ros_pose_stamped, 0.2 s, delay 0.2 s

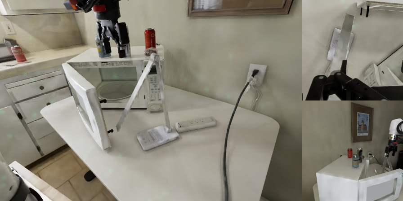R 425 -35 393, 3 2 -100, 33 94 2, 89. Camera 12 -407 519, 75 43 -50, 47 -88 -5
pose: {position: {x: 0.4251, y: -0.0351, z: 0.3927}, orientation: {x: 0.168, y: 0.986, z: 0.010, w: 0.013}}
gripper: {position: 0.0886}

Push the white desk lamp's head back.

pose: {position: {x: 0.4894, y: -0.1385, z: 0.4231}, orientation: {x: 0.303, y: 0.953, z: 0.000, w: 0.000}}
